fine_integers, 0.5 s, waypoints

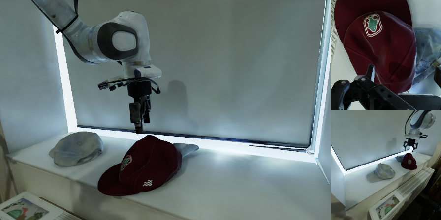R 582 -198 156, 6 2 -100, 99 12 7, 88. Camera 55 -437 338, 94 28 -21, 27 -96 -6
58204,-19825,15602,20560,23301,909,8760

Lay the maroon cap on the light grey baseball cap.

58519,-20501,9444,20324,23484,917,8760
